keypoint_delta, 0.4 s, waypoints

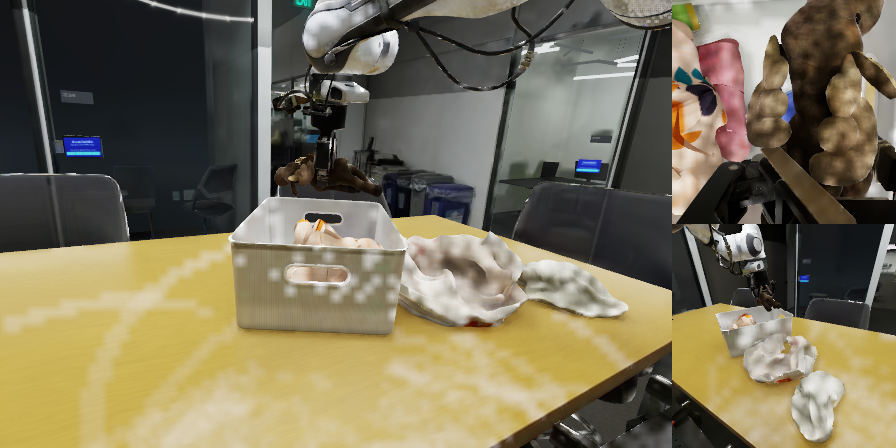R -20 107 790, -2 99 16, 8 -16 98, 63. Camera 334, 1 26 97, 100 -6 0

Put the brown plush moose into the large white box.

R489617511504494546497504468
